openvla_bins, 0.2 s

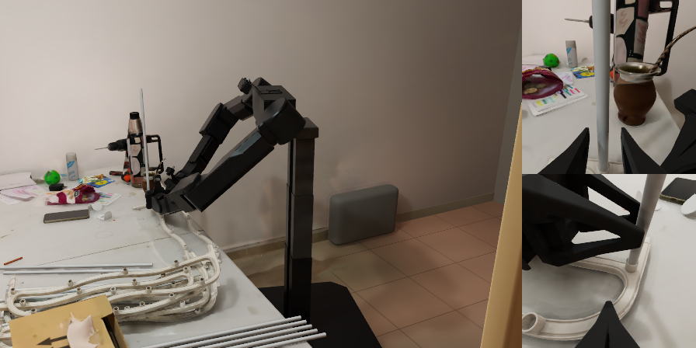R -409 109 2285, -59 65 -48, -76 -24 60, 0. L -459 76 2236, -55 -29 78, 84 -19 51, 29. Base. Camera 910, 0 -94 -34

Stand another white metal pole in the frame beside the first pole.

128 128 128 128 128 128 0 138 121 124 130 129 129 77 128 128 128
